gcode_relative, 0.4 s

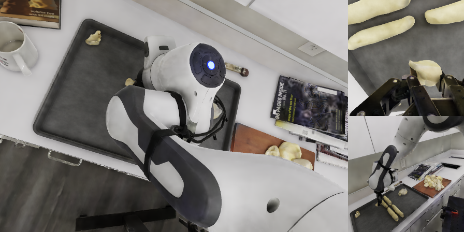R 665 94 109, 23 16 -96, -78 62 -9, 29. Camera 449 200 724, 19 -32 -93, -7 -95 32

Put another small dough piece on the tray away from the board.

G91 G1 X19.6 Y43.1 Z-3.0 A-0.7 B-0.7 C0.9 S0.3
